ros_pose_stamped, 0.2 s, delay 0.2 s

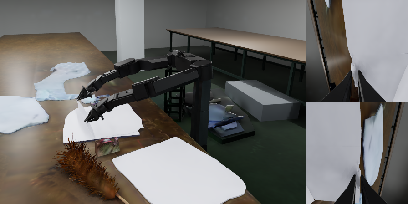R 878 -242 116, 83 2 -56, 56 0 83, 9. L 861 138 98, 83 -3 -56, -56 -1 -83, 10. Base. Camera 983 1736 787, -31 -89 -34, -95 33 0
right_pose: {position: {x: 0.8782, y: -0.2423, z: 0.1164}, orientation: {x: 0.622, y: 0.628, z: 0.338, w: 0.323}}
right_gripper: {position: 0.0085}
left_pose: {position: {x: 0.8611, y: 0.1379, z: 0.0976}, orientation: {x: -0.625, y: 0.626, z: -0.340, w: 0.320}}
left_gripper: {position: 0.0103}
base: {forward: 0.0000, left: 0.0000, turn_left: 0.000}

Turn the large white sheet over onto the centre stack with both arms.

right_pose: {position: {x: 0.9176, y: -0.2378, z: 0.1147}, orientation: {x: 0.605, y: 0.600, z: 0.377, w: 0.363}}
right_gripper: {position: 0.0045}
left_pose: {position: {x: 0.8995, y: 0.1432, z: 0.0909}, orientation: {x: -0.606, y: 0.600, z: -0.370, w: 0.369}}
left_gripper: {position: 0.0039}
